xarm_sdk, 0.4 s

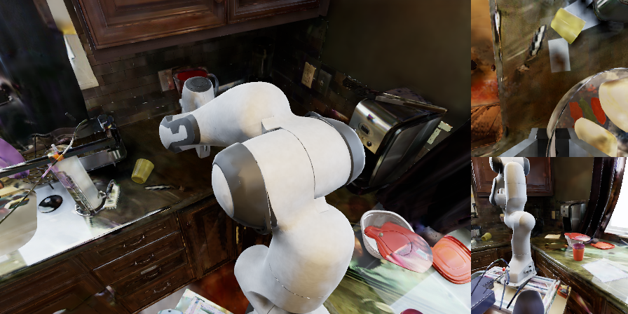R 376 454 242, 19 28 -94, 61 72 34, 4. Camera -190 21 846, 64 30 -70, 43 -90 1
arm.set_servo_cartesian([375.9, 454.0, 242.4, 160.2, -2.0, 140.4])
arm.set_gripper_position(40)

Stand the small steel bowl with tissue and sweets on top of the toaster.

arm.set_servo_cartesian([377.4, 452.1, 243.1, 159.0, -0.1, 140.4])
arm.set_gripper_position(0)
